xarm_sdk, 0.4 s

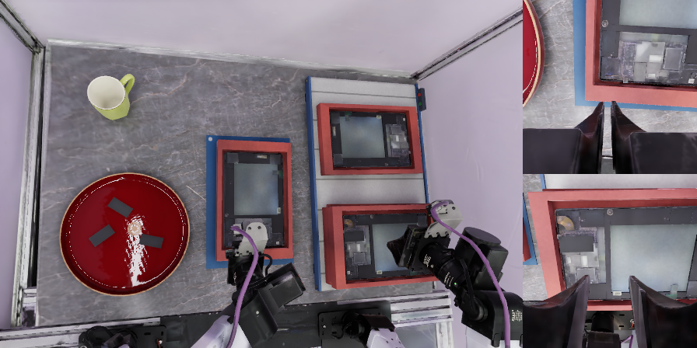R 241 -323 226, 48 1 -87, 1 -100 0, 39. L 219 46 124, 57 5 -82, 7 -100 -2, 4. Camera 307 171 900, 13 -23 -96, -1 -97 23
right.set_servo_cartesian([240.7, -322.6, 226.2, -179.9, -29.0, 0.4])
right.set_gripper_position(396)
left.set_servo_cartesian([219.1, 45.6, 124.5, -178.6, -34.8, 2.9])
left.set_gripper_position(44)

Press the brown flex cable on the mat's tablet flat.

right.set_servo_cartesian([240.5, -322.6, 226.1, -179.9, -28.9, 0.4])
right.set_gripper_position(402)
left.set_servo_cartesian([204.9, 51.6, 121.7, -178.9, -31.9, 2.6])
left.set_gripper_position(35)
